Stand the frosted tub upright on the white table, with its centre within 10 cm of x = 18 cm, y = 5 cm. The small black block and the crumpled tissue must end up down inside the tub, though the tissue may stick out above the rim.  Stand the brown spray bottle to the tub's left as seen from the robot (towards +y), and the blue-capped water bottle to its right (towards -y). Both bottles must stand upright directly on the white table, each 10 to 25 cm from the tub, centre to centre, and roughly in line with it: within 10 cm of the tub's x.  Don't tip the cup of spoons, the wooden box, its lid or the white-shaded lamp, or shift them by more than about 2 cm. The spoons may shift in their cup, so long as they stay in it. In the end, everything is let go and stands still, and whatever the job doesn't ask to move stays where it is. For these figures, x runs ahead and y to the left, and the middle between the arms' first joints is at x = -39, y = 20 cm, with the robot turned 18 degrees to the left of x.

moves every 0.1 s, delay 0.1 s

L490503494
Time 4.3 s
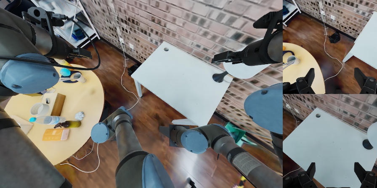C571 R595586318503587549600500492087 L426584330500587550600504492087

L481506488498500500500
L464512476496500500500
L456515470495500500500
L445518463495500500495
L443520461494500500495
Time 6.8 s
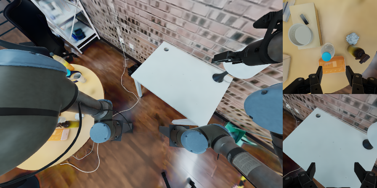C571 R595586318503587549600500492087 L316624252501600501600500491055

hold
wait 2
L496509504
L492517508
L490530511
L489534511499500500500
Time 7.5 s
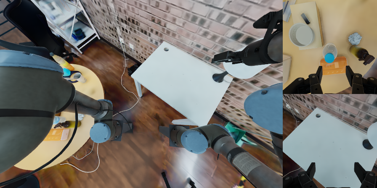C571 R595586318503587549600500492087 L314628253500600501600500491055

L493534507
L497528504
L501522500
L500518500
L500511500500500500462
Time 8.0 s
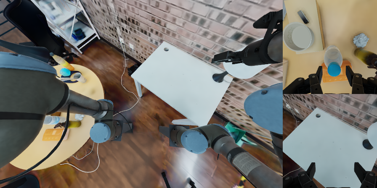C571 R595586318503587549600500492087 L311641255500600500600500491055

L500505500500500500462
L500501500500500500463
L500500500500500500480
L500500500500500500487
L500500500500500500487
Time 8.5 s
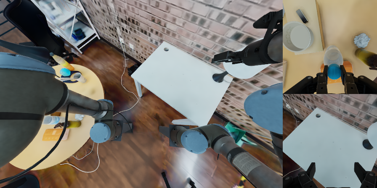C571 R595586318503587549600500492087 L311643255500600500600500491030

L500500500500500500487
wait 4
L500491500
L500482500
L500472500
L500470500
L500479500
L500490500
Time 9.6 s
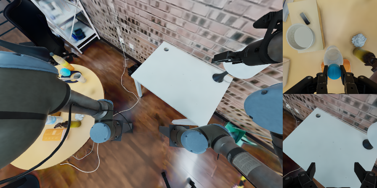C571 R595586318503587549600500492087 L311634255500600500600500491030

hold
hold
R508500493500499500500 L508492508
R515499485500497500500 L515486515
R526499475500495500500 L530475528
R531499470500494500500 L538471535
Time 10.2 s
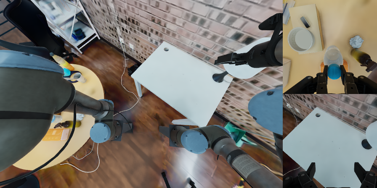C571 R598586315502587549600500494087 L315630259500600500600500491030

R536500466500493500500 L551468541
R535500466501493500500 L557471541
R535500466501493500500 L565476538
R535499466500494500500 L568482534
R535498466500494500500 L572489529
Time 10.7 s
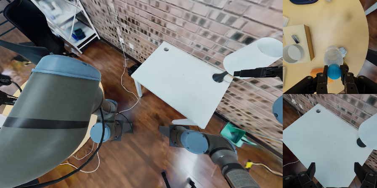C571 R614585300497587550600500505087 L340617277500600500600500491030

R535498467500494500500 L574492526
R534498468501493500500 L575496524
R533499469500494500500 L575498522
R525499477500495500500 L576500521
R517499483500497500500 L576500520
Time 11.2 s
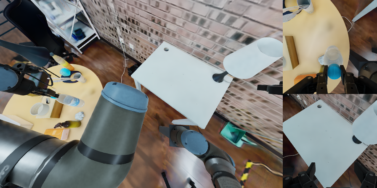C571 R630585285492587549599500515087 L374614289500600500600500491030

R508499493 L577500519
R503499497 L576501519
L577501518
L576501518
L577501518
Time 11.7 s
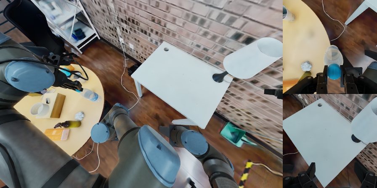C571 R633585282491587549599500517087 L409614298500600500600500491030

L577501518
L577501517
L576500517
L576500518
L577500518
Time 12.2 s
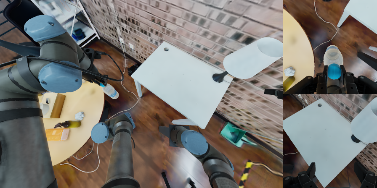C571 R633584282491587549599500517087 L444614306500600500600500491030

L577500517
L577500517
L577501516
L578502515
L578502514
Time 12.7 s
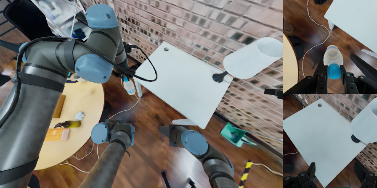C571 R633584282491587549599500517087 L479614313500600500600500491030

L578502514
L578503513
L578504512
L579505510
L579506510
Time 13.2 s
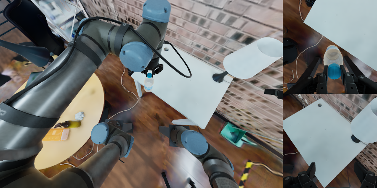C571 R633584282491587549599500517087 L515615319500600500600500491030

L579507508
L578507508
L579508506
L579509506
L579511504
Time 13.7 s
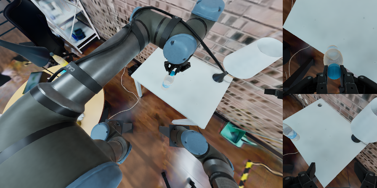C571 R633584282491587549599500517087 L551618323500600500600500491030

L578512503
L578514501
L577515500
L575516498
L573517497
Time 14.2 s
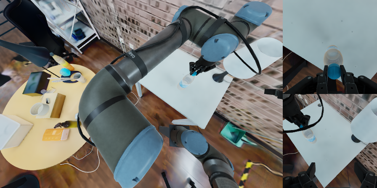C571 R633584282491587549599500517087 L587623324500600500600500491030

L561517496
L549516497
L528517497
L517518498
L505518499
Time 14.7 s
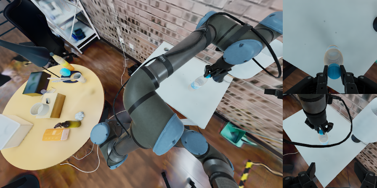C571 R633584282491587549599500517087 L610630323500600500600500491030

L503518500
L500512500
L500504500
hold
hold
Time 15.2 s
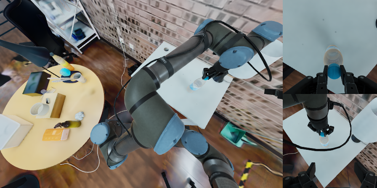C571 R633584282491587549599500517087 L611635323499600500600501491030

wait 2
L501501500
L501502501
L501503501
L500504500
L500505500
L500505500
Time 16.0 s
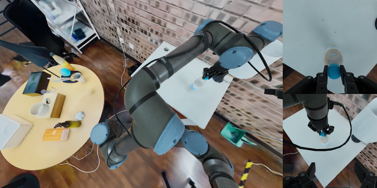C571 R633584282491587549599500517087 L611636323500600500600500491030

L500503500
L500504500
L500504500
L500504500
L500505500
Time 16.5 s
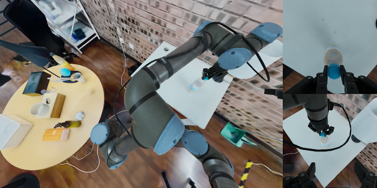C571 R633584282491587549599500517087 L611637323500600500600500491030

L500500500
hold
hold
L500503500
L500502500500500500523
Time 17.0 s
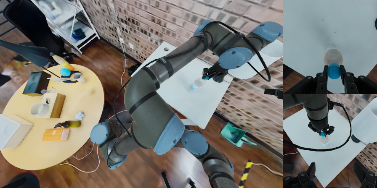C571 R633584282491587549599500517087 L611636323500600500600500491030

L500501500500500500523
L500500500500500500523
L500499500500500500514
hold
hold
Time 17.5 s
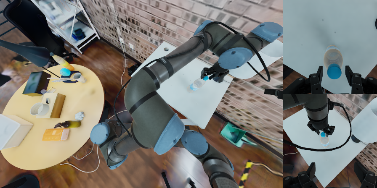C571 R633584282491587549599500517087 L611636323500600500600500491053

hold
L500488500
L500476500
L491469498
L481474496
L461473492500502500500
L449469490500503499500
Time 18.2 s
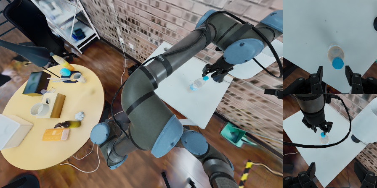C571 R633584282491587549599500517087 L607627322500600500600500491053

L435470488501505499500
L430471487501505499500
L425477487501506500500
L425480488500506500500
L424486488500506500500
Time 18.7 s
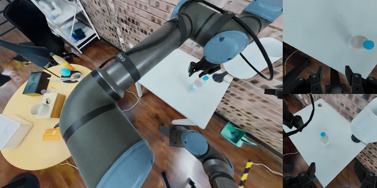C571 R633584282491587549599500517087 L576615316500600500599500483053

L423488488500507499500
L422493488501507499500
L422496489501508499500
L423501490501507500500
L422503491500508500500
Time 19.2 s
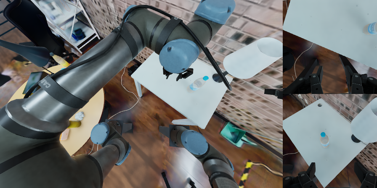C571 R633584282491587549599500517087 L540612310500600500596500472053

L423506491500508500500
L422507491500509500500
L422510490501508500495
L422512490501508500495
L423513490500508500495
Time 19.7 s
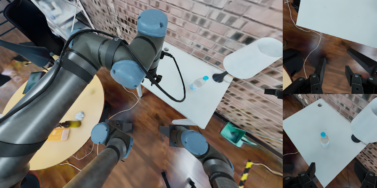C571 R633584282491587549599500517087 L505615305500600500592500460051

L423513491500509500500
L422514490500509500500
L423514490500509500500
L423513489500509500500
L423512488500509500500
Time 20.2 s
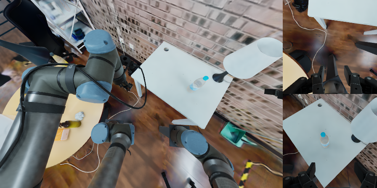C571 R633584282491587549599500517087 L469621301501600500585500448048

L422510486500509500500
L423509485500508500500
L423507482500508500500
L424506480500508500500
L425504476500509500500
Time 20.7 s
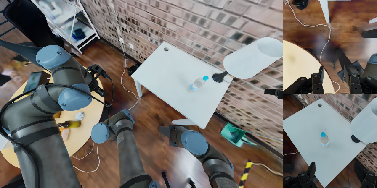C571 R633584282491587549599500517087 L433626294501600500577500437048

L426503474500508500500
L428502470500508500500
L429502468500508500500
L430503463501508501500
L431505461500507500500
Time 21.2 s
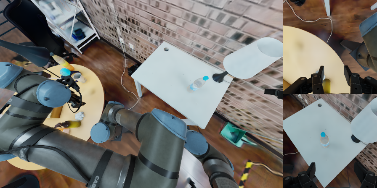C571 R633584282491587549599500517087 L400627281501600500568500427048

L433507457500506500500
L434509456500506500500
L436510453500506501500
L437512453500506500500
L444511458500505500500
